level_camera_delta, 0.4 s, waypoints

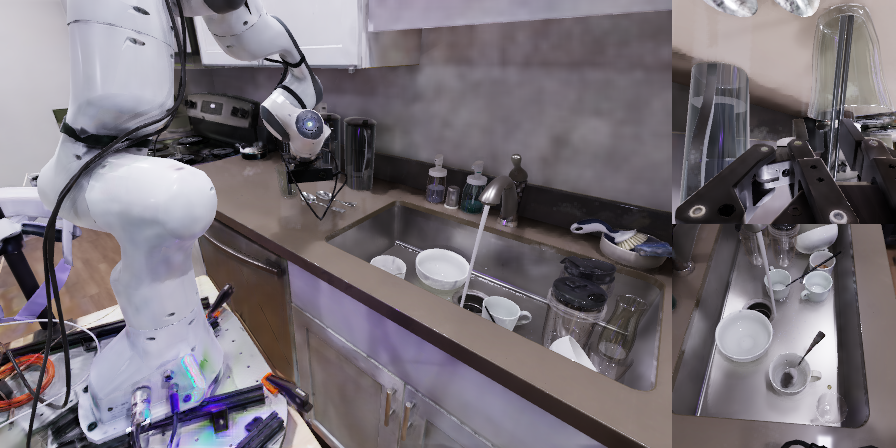R -127 320 1079, -18 52 83, -98 -1 -21, 30. Camera 467, -1 46 89, 100 2 0

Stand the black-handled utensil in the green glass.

R592577366460504488499
